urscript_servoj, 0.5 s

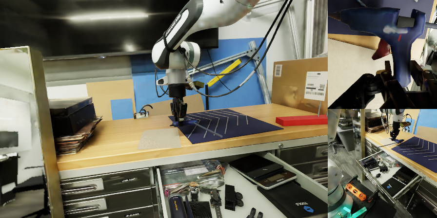R joints 8 35 -2 -82 4 111 -84, 681 88 74, -13 4 -99, -99 4 13, 31. Camera 73 357 298, 92 -31 -23, -33 -94 -7
servoj([0.1316, 0.6185, -0.0288, -1.4230, 0.0731, 1.9405, -1.4613])
rq_move(161)

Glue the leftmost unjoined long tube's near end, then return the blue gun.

servoj([0.2543, 0.6868, -0.0311, -1.3519, 0.0325, 2.0259, -1.3040])
rq_move(255)
